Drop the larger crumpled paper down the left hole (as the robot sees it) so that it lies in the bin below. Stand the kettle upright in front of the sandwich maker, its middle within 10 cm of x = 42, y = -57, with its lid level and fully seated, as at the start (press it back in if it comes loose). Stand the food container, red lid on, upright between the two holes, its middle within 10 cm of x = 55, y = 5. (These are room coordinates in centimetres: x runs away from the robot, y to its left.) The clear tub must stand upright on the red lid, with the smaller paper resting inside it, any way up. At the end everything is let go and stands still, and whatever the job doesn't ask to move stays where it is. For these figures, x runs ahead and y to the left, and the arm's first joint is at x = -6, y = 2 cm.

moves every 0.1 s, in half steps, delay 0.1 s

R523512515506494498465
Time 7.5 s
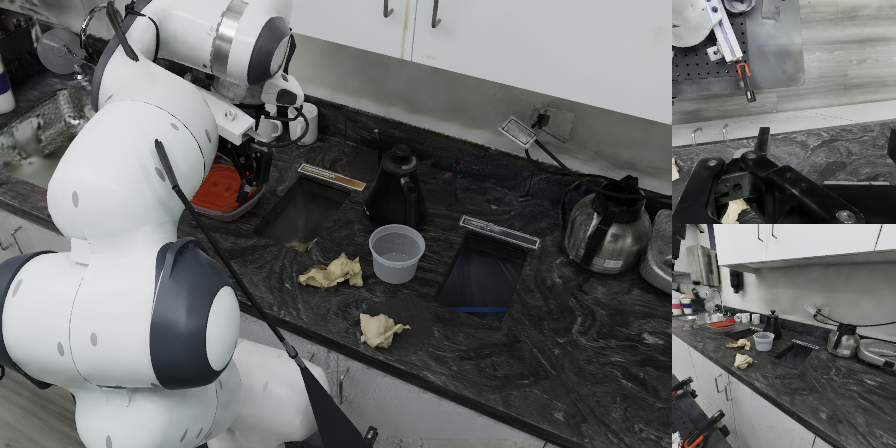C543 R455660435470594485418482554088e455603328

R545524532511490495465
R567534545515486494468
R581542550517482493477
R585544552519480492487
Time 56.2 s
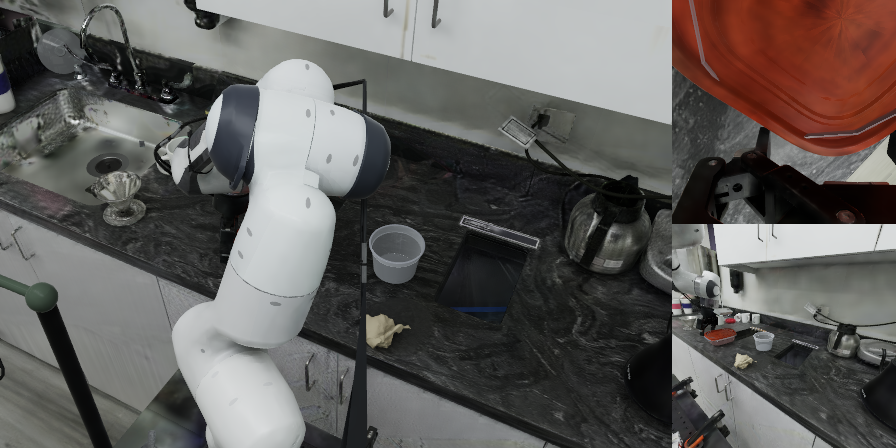C543 R444739480484598489506489401088e491607396

R503492500
R501496502
hold
R498502504
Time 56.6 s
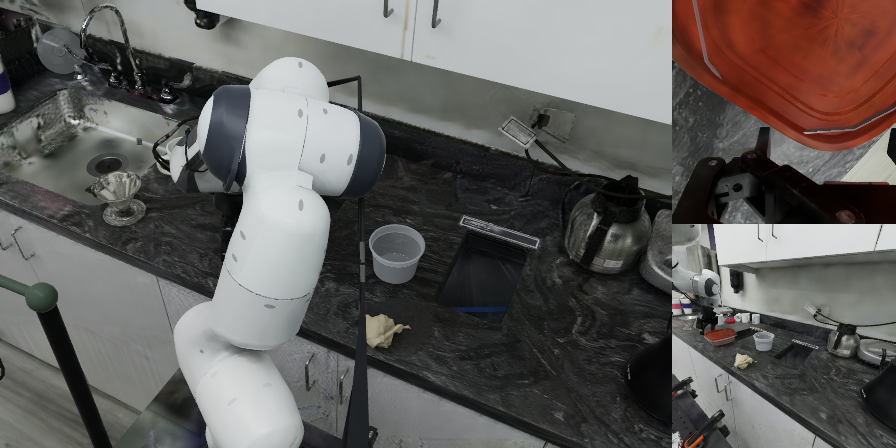C543 R445738479484598489506490401088e490606394

R496502505
R496502505
R496502505
R498502504
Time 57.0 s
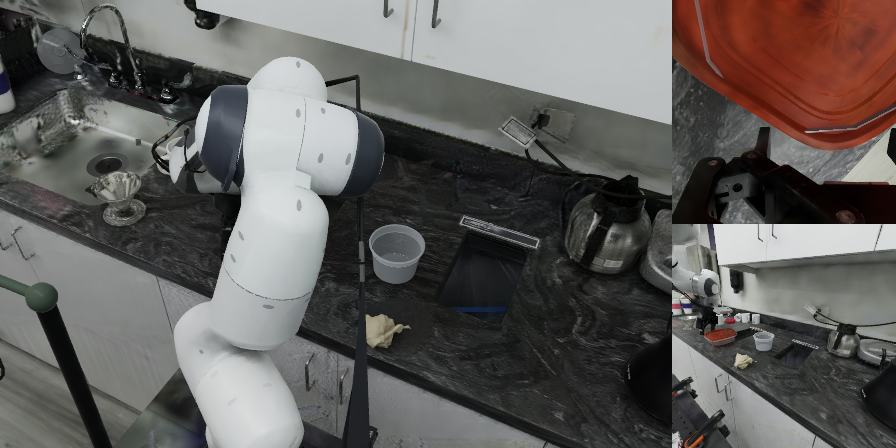C543 R445738480484598490506491401088e489606394

R497502502
hold
hold
R518502504501498502500
R536502509
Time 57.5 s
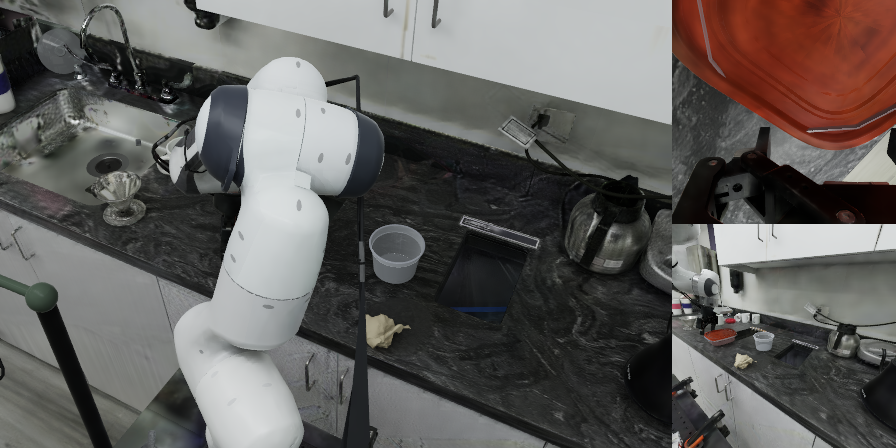C543 R445738480484598490506491401088e490606394

R555502512501496502500
R564502513
R566502516498494501500
R564500518498494501500
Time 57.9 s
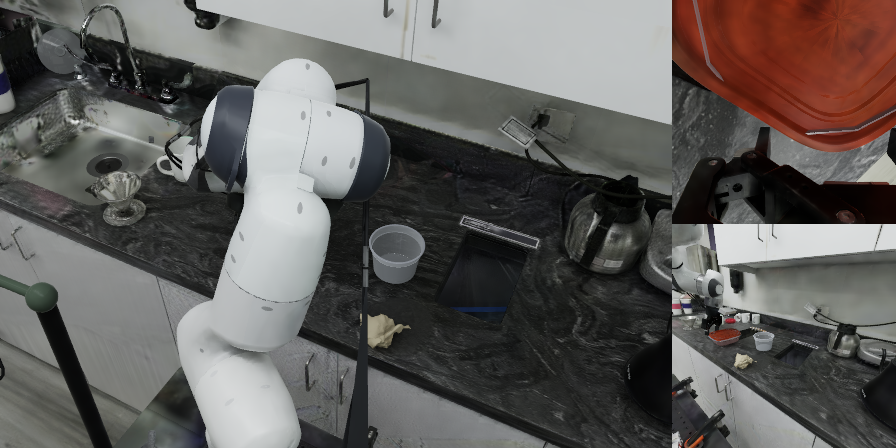C543 R453738481484598491507492401088e492606393

R562498522497494500500
R564498523497494500500
R565498525496494498500
R568498525494496499500
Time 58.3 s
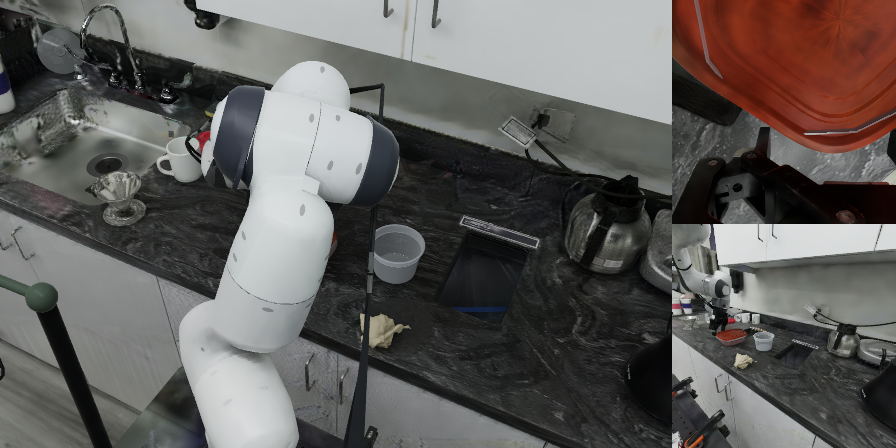C543 R463738485483598493508494401088e495607393

R565498529494498499500
R565498532494500499500
R563500536494502499500
R562502539493504497500
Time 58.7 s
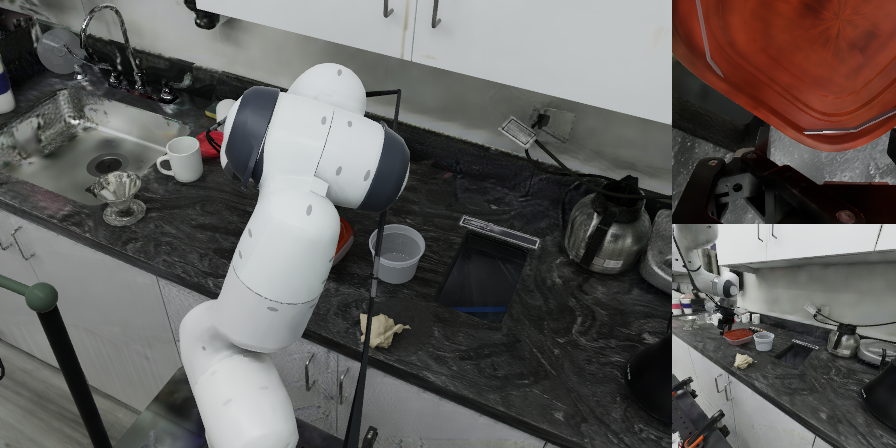C543 R471738488483598493507494400088e498609394

R558502542493506497500
R554504545493508497500
R549504548493512497500
R547506552493516497500
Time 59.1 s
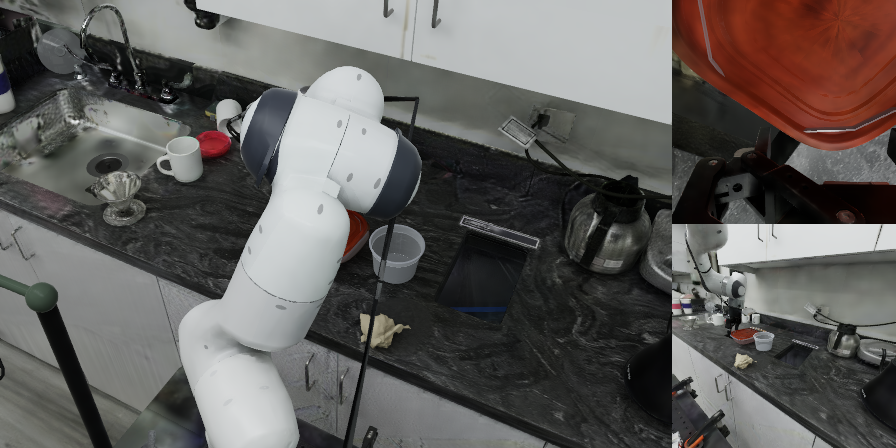C543 R479737494482598495502495400088e502611396

R546506553490520497500
R544508554490522497500
R544510554490526497500
R543512556490528497500
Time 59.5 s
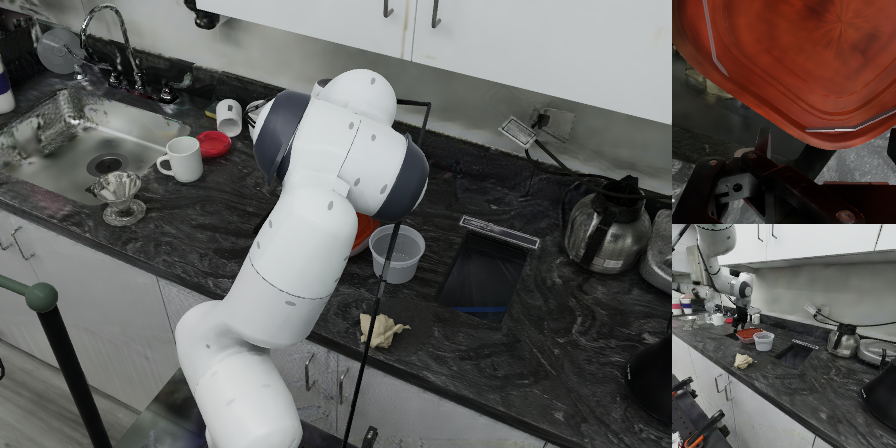C543 R487737503480598497490495401088e505615399

R543512553489530495500
R540512552489530495500
R537512548489530495500
R532512541489528495500
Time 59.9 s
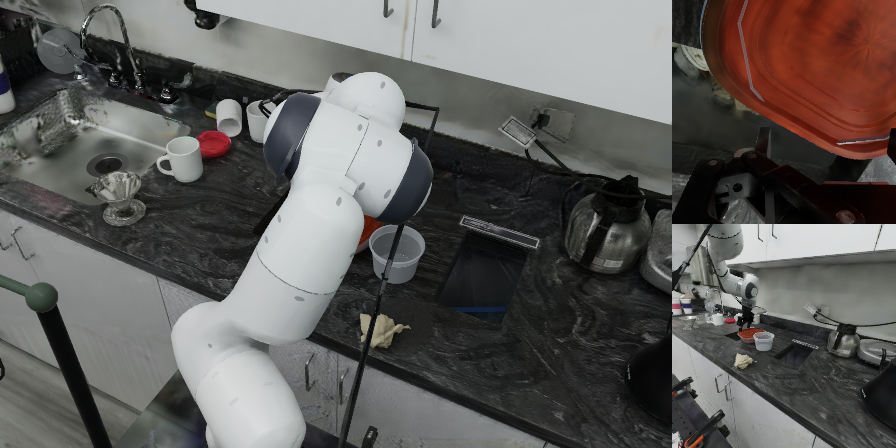C543 R491736510479598500478495403088e506618402

R529514533489524495500
R520514520489516495500
R516514516489514495500
R515514514489514495500
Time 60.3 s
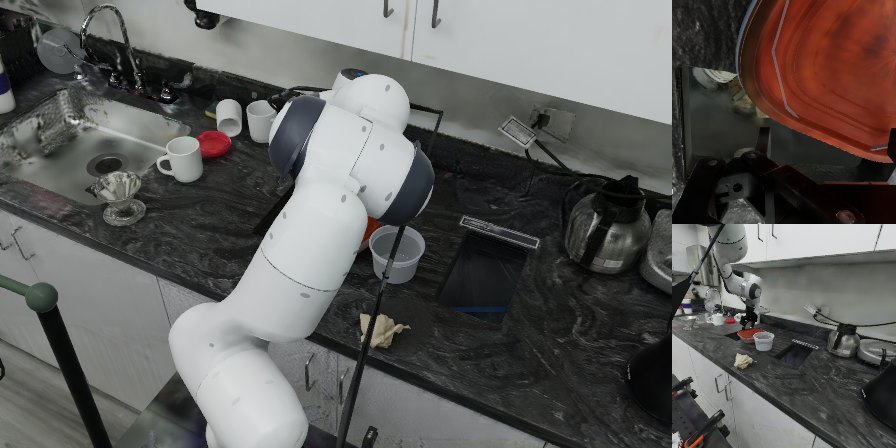C543 R494737514479598501469495405088e507621405

R517512513489514495500
R517512513489514495500
R517514513489514495500
R515514511489512495500
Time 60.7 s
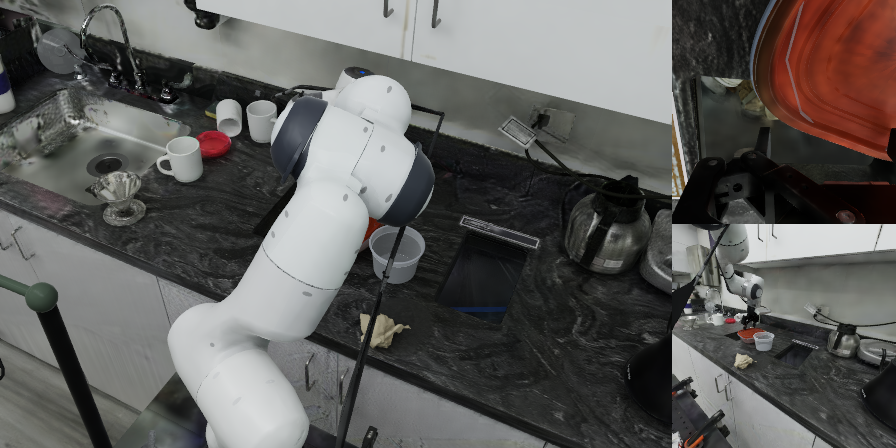C543 R496736517479598503463495407088e508622406

R512514506489510495500
R508514501489506495500
R506514498489506495500
R505514496489504495500
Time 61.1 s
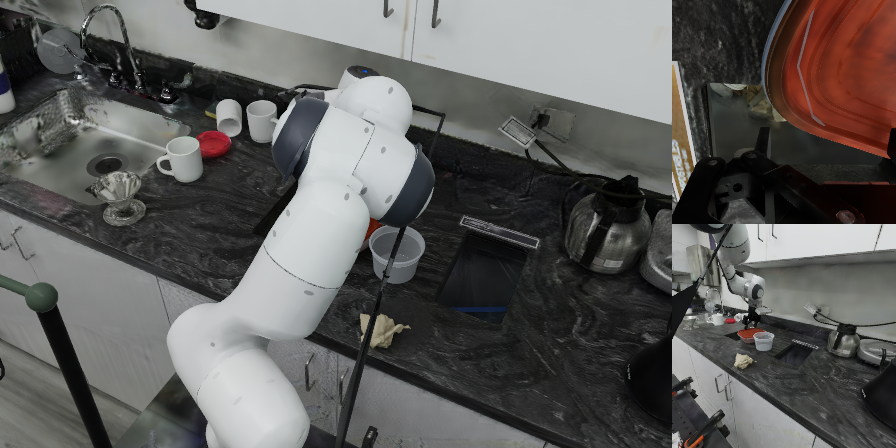C543 R497736518479598503461495408088e508623407

R504514495489504495500
R504514495489504495500
R503512498491502494500
R503510498495500496500
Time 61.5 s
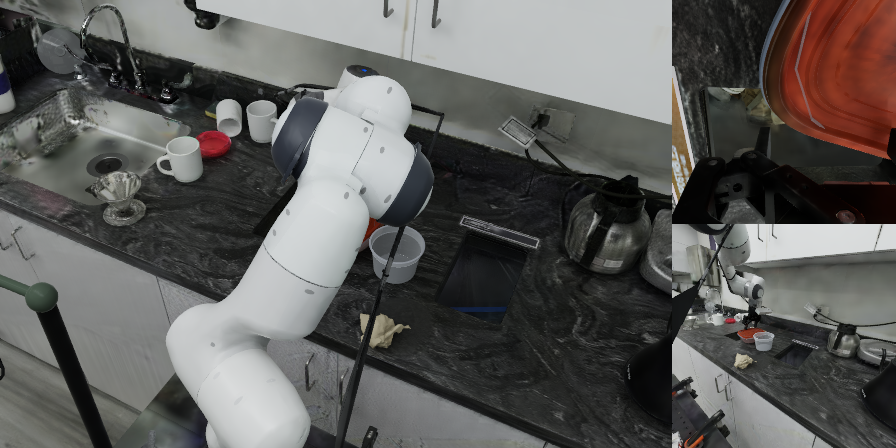C543 R497737518480598500460492409088e508623408

R502510499
R502508499
R502508499
R502508499
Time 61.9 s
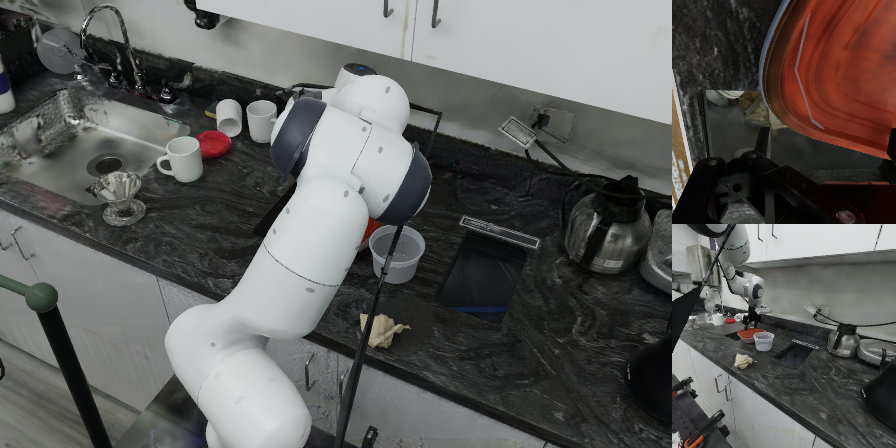C543 R497737518481598499460491409088e507623408

R502508499
R502508499
R502508499
R502508499
R502508499
R502508499
R502508499
R500476493502496499500
R496444488502492499500
R489442471503476498500
R479444454505460494500
R473454435507448493500
R470468421506442491500
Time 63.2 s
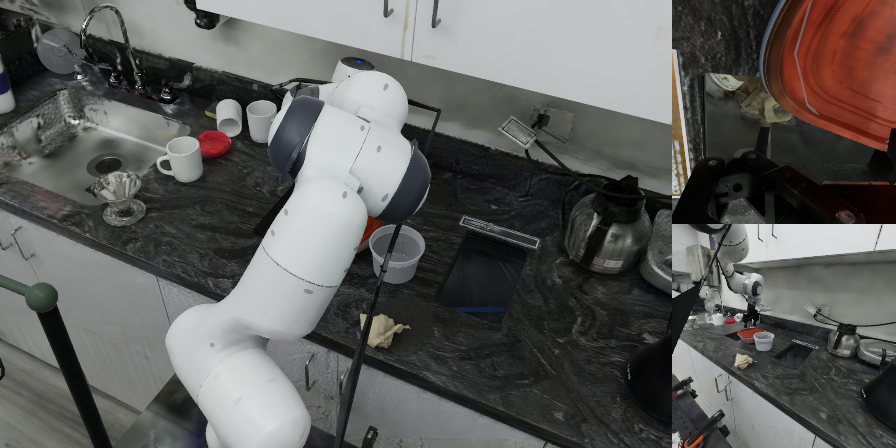C543 R494733515482598498475493403088e506621406

R470478413507440490500
R471482412507440490500
R472482414509440489500
R474484415512440489500
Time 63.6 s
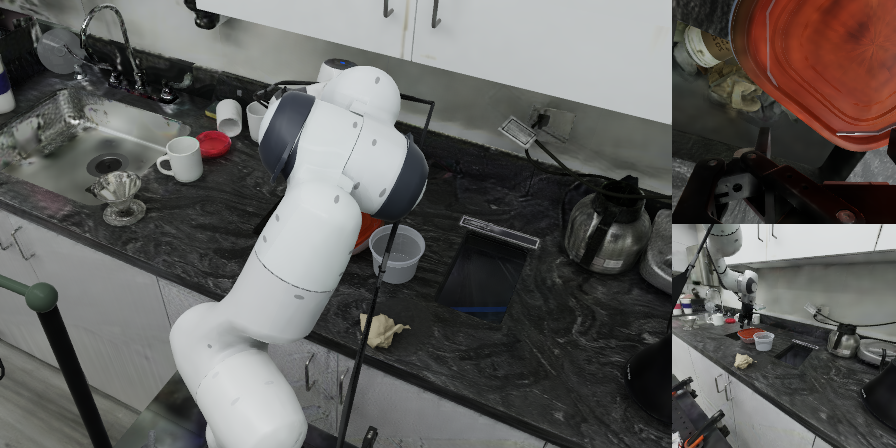C543 R490732507486599494500494400088e504616401

R475486422512442489500
R481488425512446489500
R485502435512454489500
R490514441510460490500
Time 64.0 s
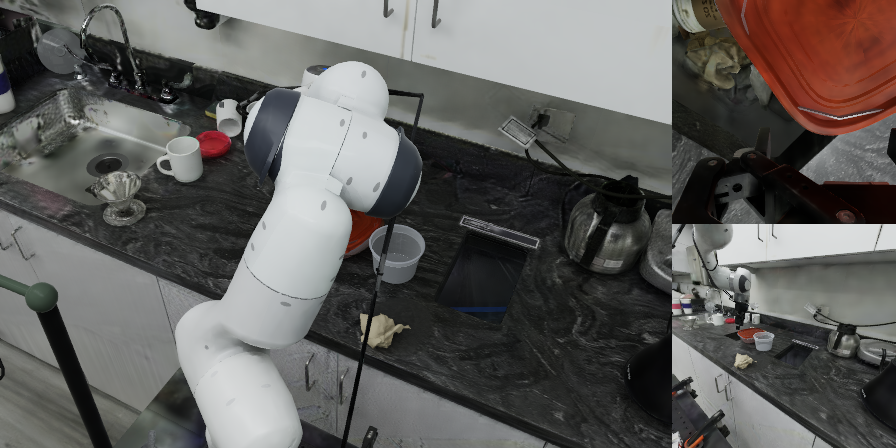C543 R485732499489599495525497403088e501612397

R496536456509472491500
R499554468508482494500
R503548480508490497500
R502538489506494498500
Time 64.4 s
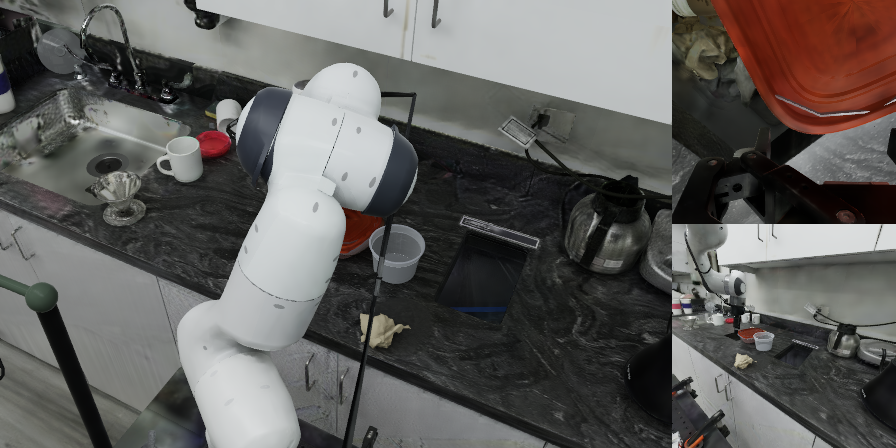C543 R485739493494600495535498406088e500611396

R496522495506496501500
R494510499506498501500
R506502508507498500500
R519498516506498498500
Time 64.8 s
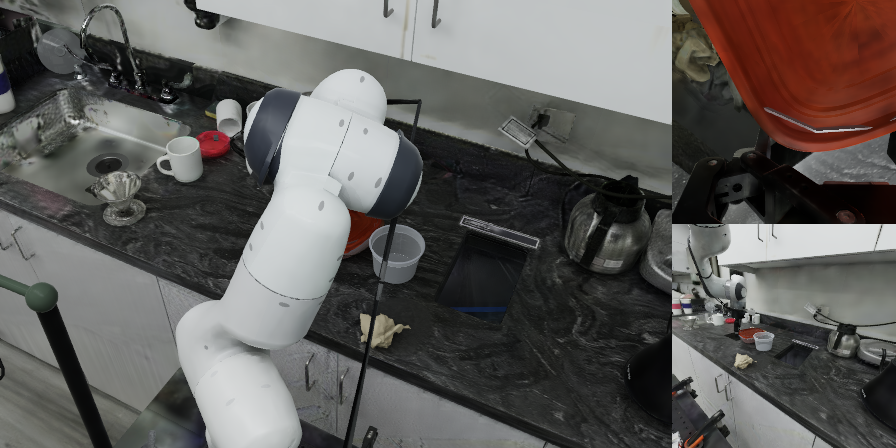C543 R486742493493600495536498407088e502612397

R526496526506500498500
R527494535
R526494540506504501500
R526494540504506502500
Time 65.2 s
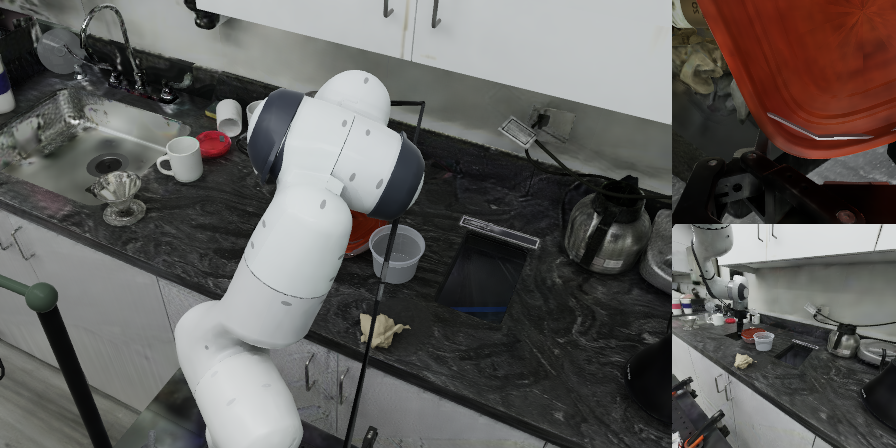C543 R490742496494600496535499406088e503613398

R525494538502508503500
R524494537501508502500
R521492532500510500500
R515492528500510500500
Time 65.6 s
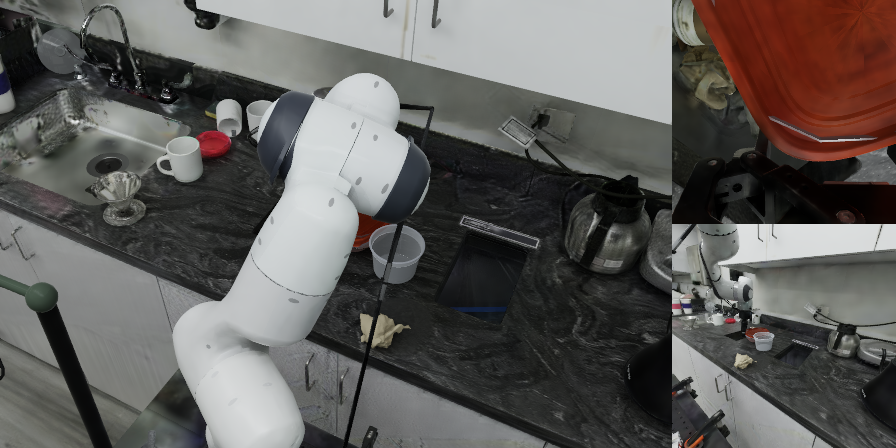C543 R495742502493600498530500405088e505616400

R512490523500508500500
R507490517
R506488515500506500500
R508488514500506500500
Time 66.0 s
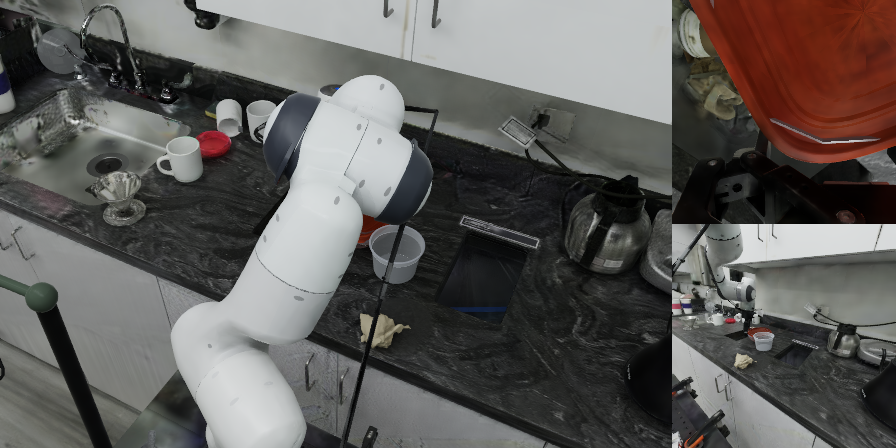C543 R497743504493600498528500404088e506618402

R509488516500508500500
R509488516500508500500
R505488511500506500500
R500488507
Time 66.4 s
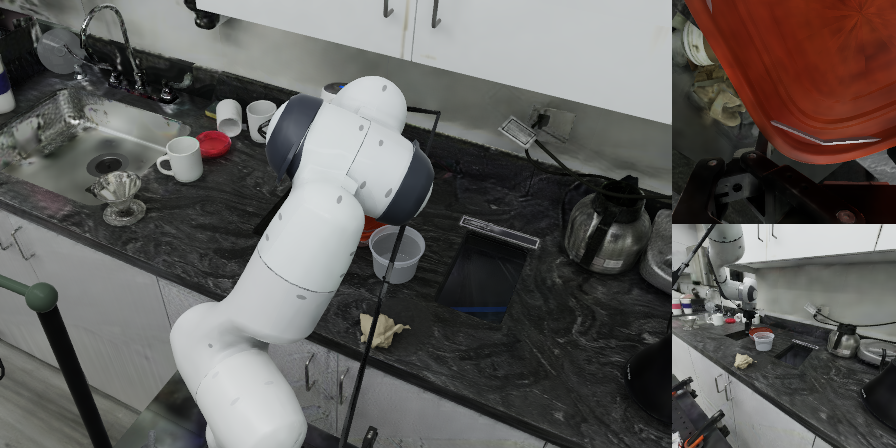C543 R498743506493600498524500403088e507619403

R498488504
R497488502
R498488501
R497488500
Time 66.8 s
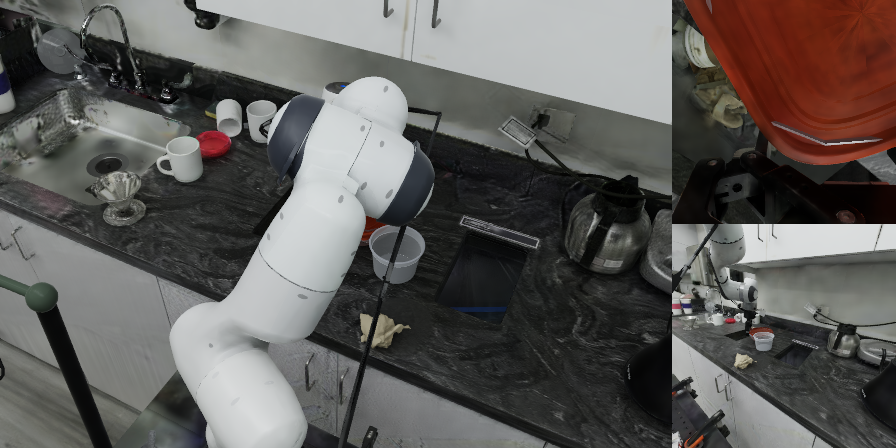C543 R498742507493600498524500403088e507619403

R497488500
R497490500
R498490497
R498492497
R498492494
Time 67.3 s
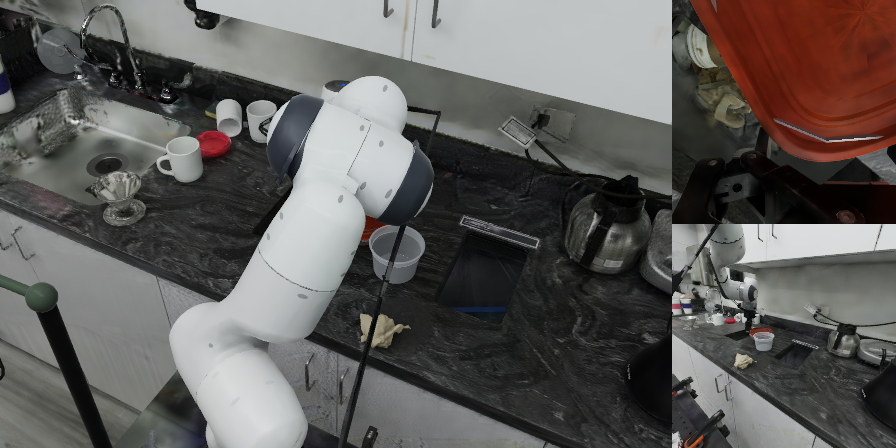C543 R498742507493600498524500403088e507619403

R496494495
R496496495
R496498495
R496500495
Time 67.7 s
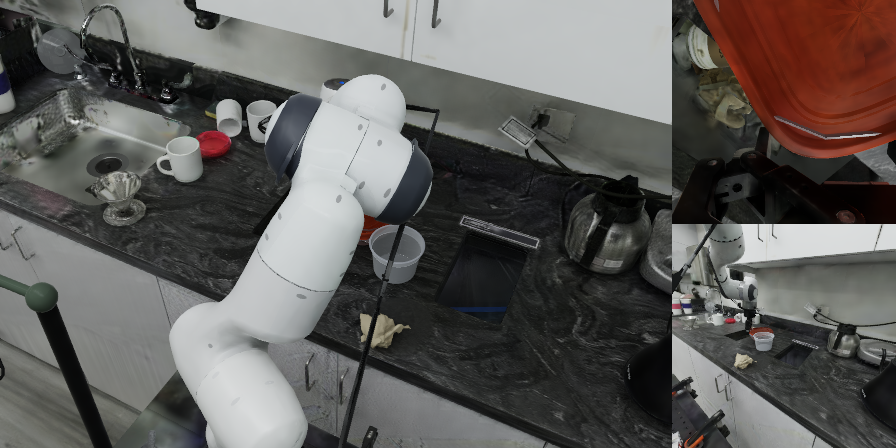C543 R499741507493600498523500403088e506619403

R496502495
R498502494
R499502496
hold
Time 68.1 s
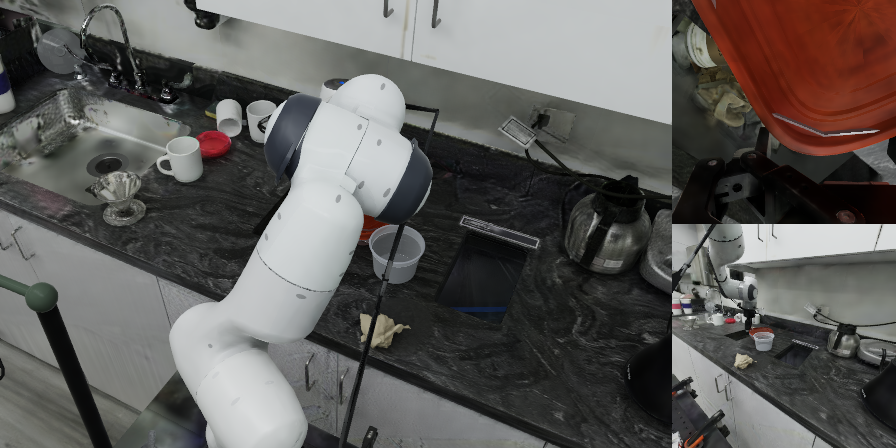C543 R498741507493600498523499403088e506619403

hold
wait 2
R493462497
R484424492
R502412469502502496460
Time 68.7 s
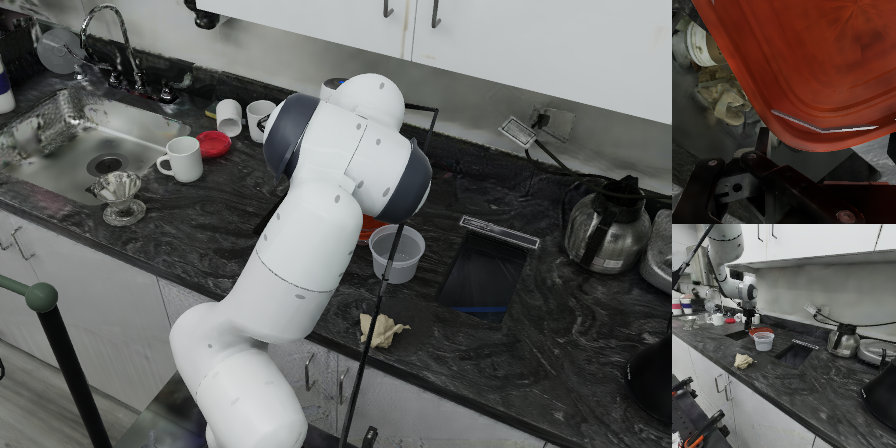C543 R497738507492600498522500402088e505616401

R526418447503502490460
R533448447502500489460
R545466436503502488460
R551476434505502489469
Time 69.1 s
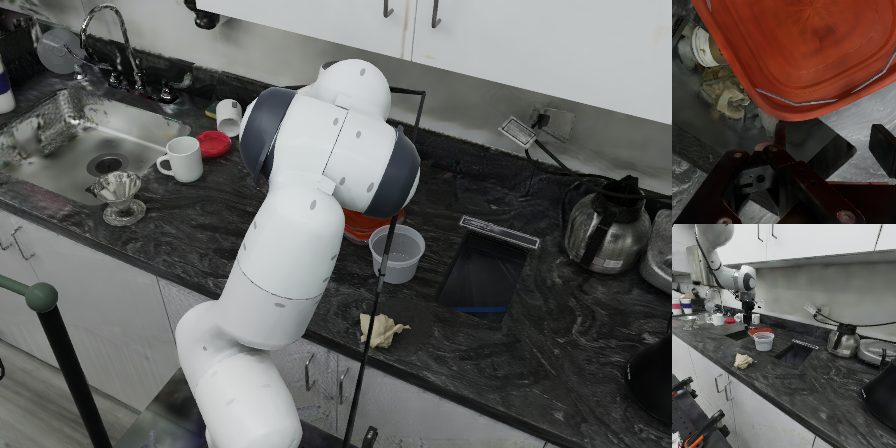C543 R500728501496600499519500402057e499609394

R557478432509504489478
R563476430511504487487
R566476428511506485500
R566474428512504482500
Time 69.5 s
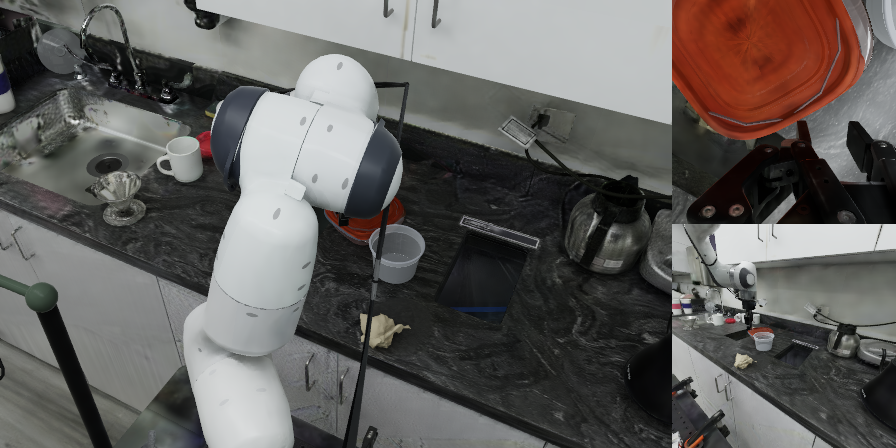C543 R508726490499600501515501401034e491603386

R566476428512504482500
R567478429512504482500
R567478429512504482500
R566480435510504480500
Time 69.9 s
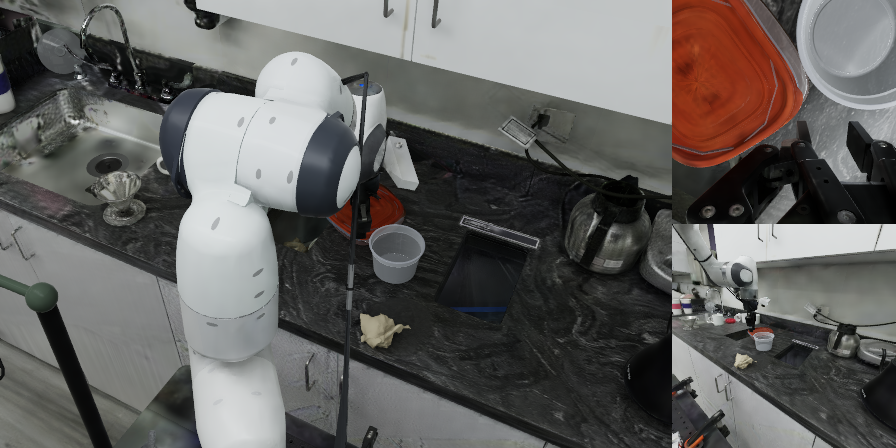C543 R519724477505600505509504401034e477599380

R566482438510502480500
R546484462508500484500
R541486468508500487500
R537488476509498489500
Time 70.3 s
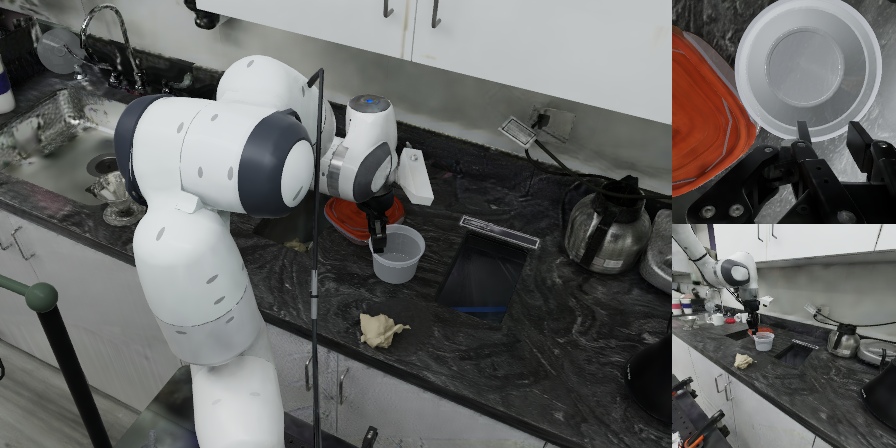C543 R525724469511599506506506400034e469597377

R536488479509498489500
R527490490509496491500
R521490495507496493500
R517490500507496493500
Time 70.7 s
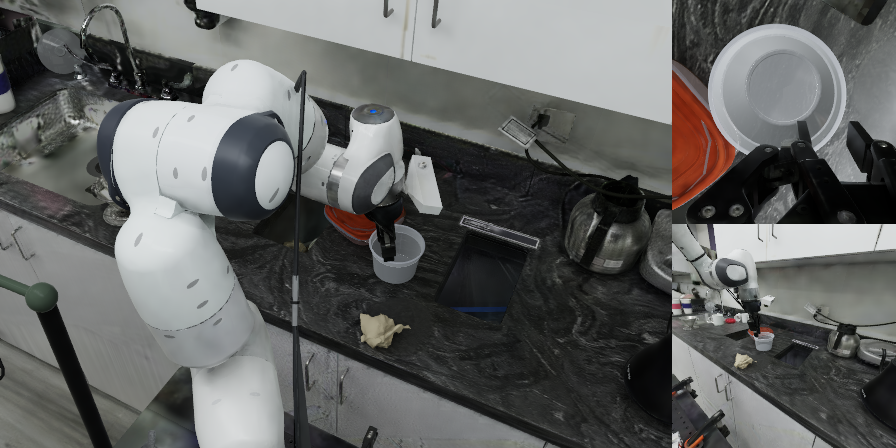C543 R530723464515599508505507400034e465597375

R517490500506496495500
R516490501506496495500
R515490504506496495500
R514490505506494495500
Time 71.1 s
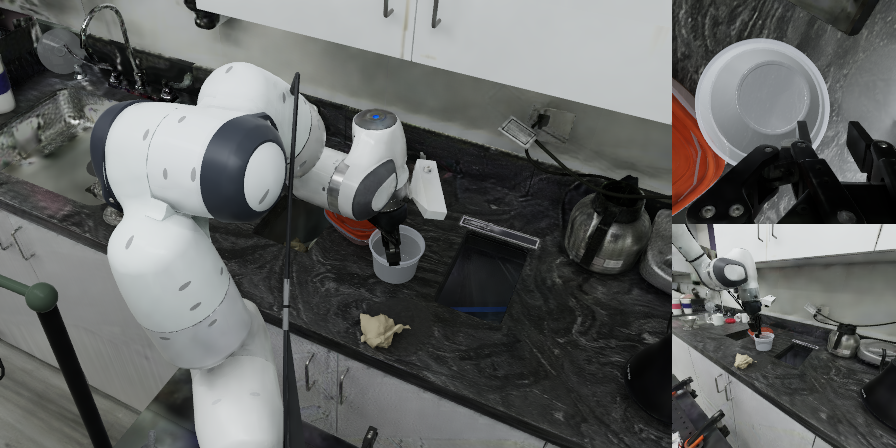C543 R532723461516598508503508400034e463597375

R512492506506494495500
R509492509506494495500
R505492514505494496500
R500490517505494496500
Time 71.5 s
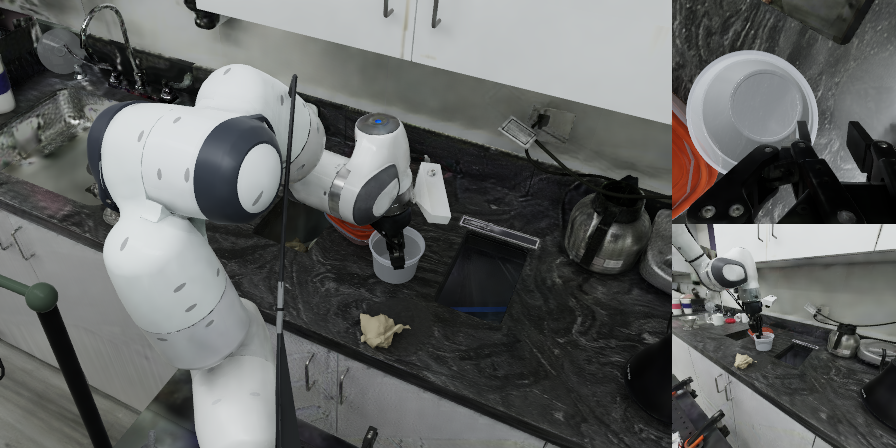C543 R534724459518598509502508400034e462597374

R500490520505494496500
R500490520506494498500
R498492521506494498500
R498494518504494499500
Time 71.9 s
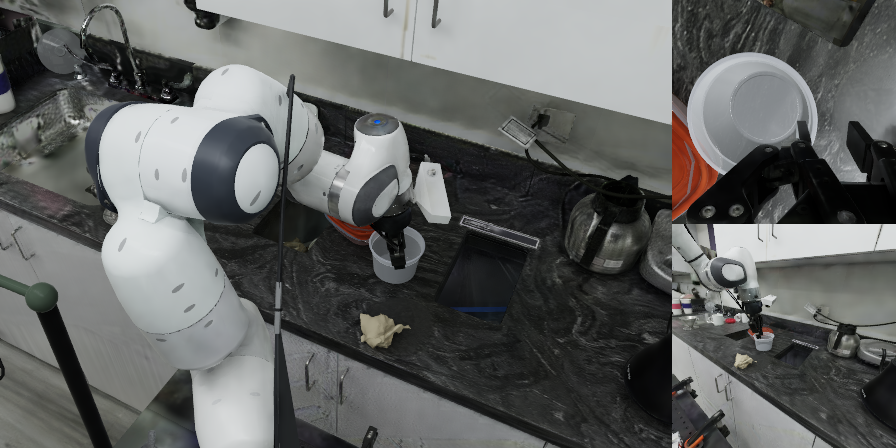C543 R534723460519598510503510401034e462597374

R499496513
R499498508
R499500506
R501500504
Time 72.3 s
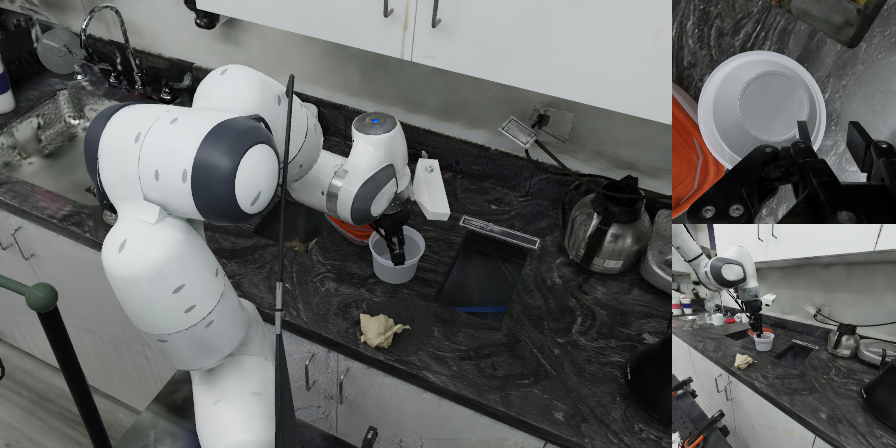C543 R534722461519598511505511401034e462597374

hold
hold
hold
R500500503
R500500503
R500502503
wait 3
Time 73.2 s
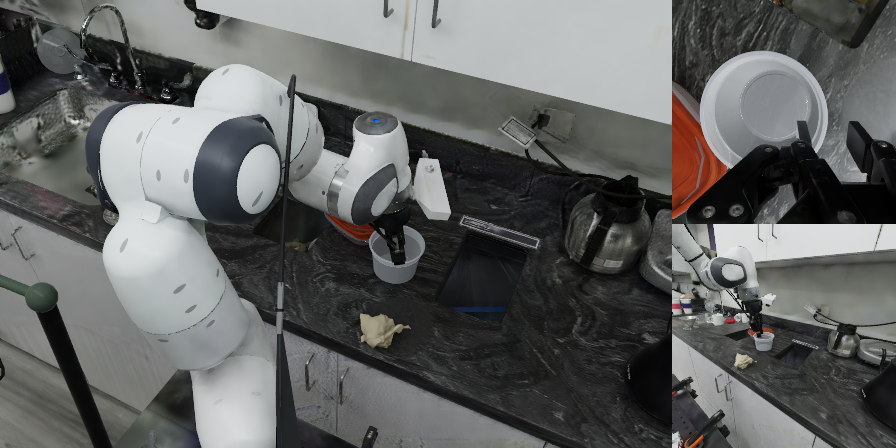C543 R534722461518598512505511401034e462597374

hold
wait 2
R506518501
R510536503
R514552505
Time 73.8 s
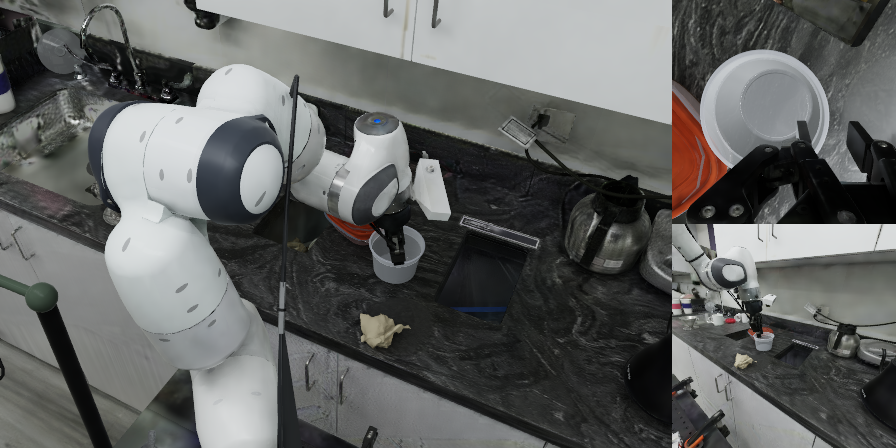C543 R534723462518598512506511401034e465597375

R516564506
R512556506
R507544507
R504526509
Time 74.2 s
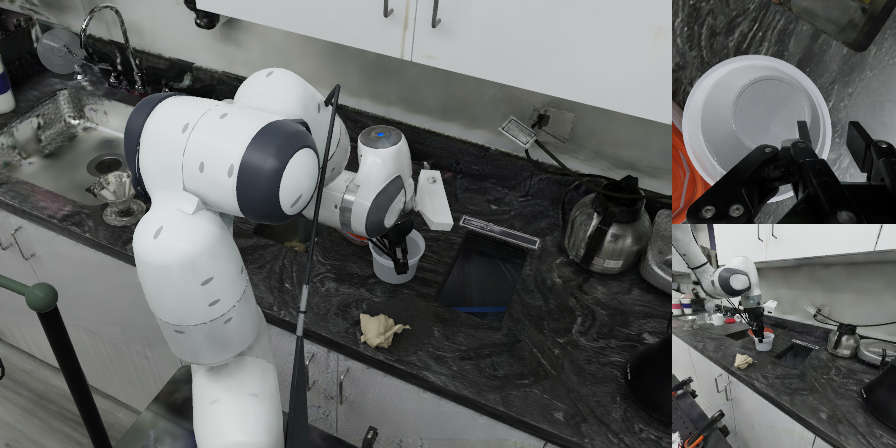C543 R536732462517598511507510401034e474598377

R504514509
R503506508
R502504506
R502502503
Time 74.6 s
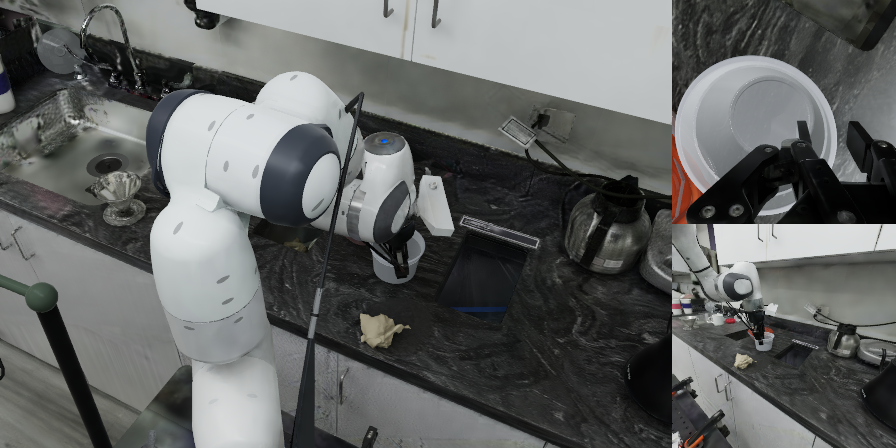C543 R536733462517598511507510401034e477598377

R502502503
R504502502500502497465
R504500502500502497465
R501500502500502497468
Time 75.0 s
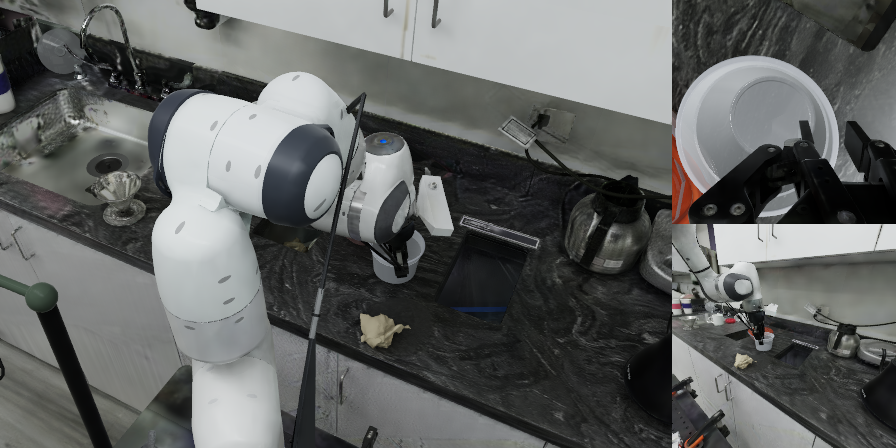C543 R536733462517598511506510401022e478598377

R501500502500502497478
R500500500499502498487
R499502498500500500495
R498504494
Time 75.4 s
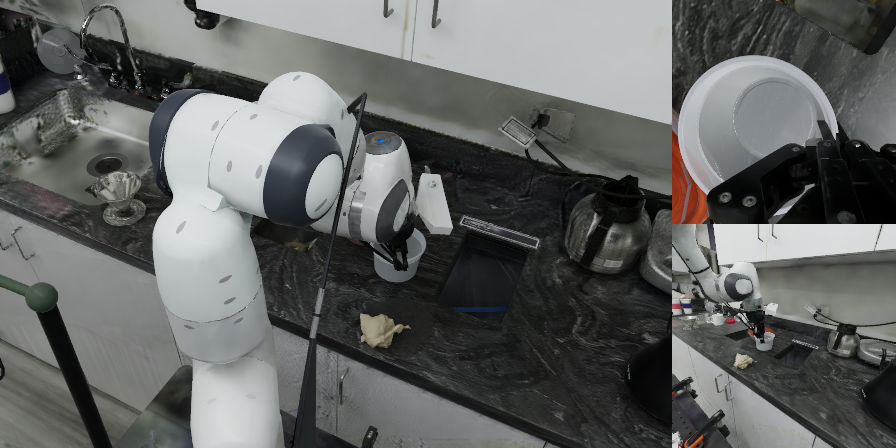C543 R537733463519597512506511401004e478598378

R498504494
R498504494
R498504494
R498504494
R498504494
R498480494
R498456494
R498432494
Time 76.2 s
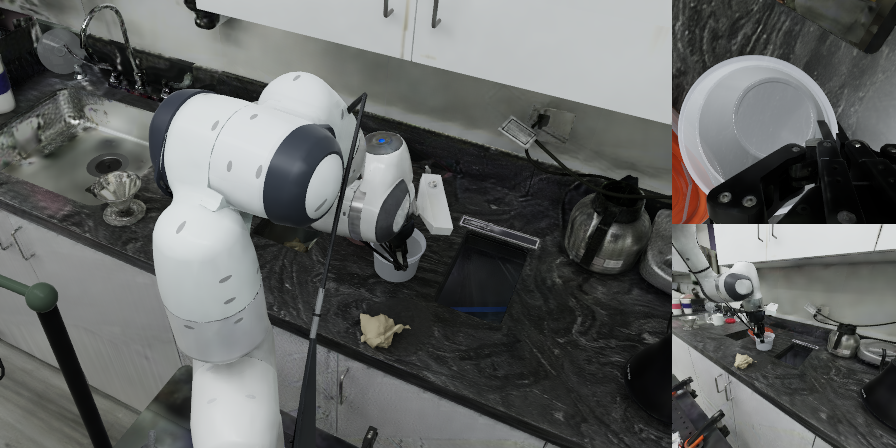C543 R536733463517598513505512401004e476598377

R499410496
R498394501497498492496
R498388504498498494496
R495410504498498494496
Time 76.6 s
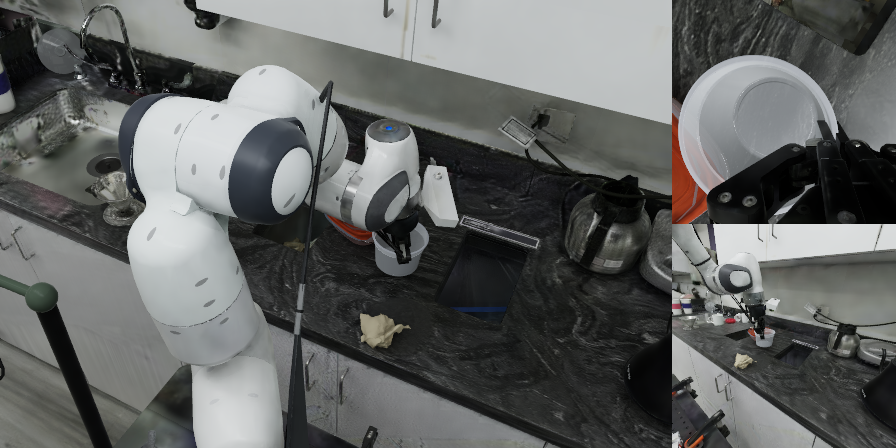C543 R537723462517598511505511401004e468597376

R494436505
R492460503
R492472506
R494476505
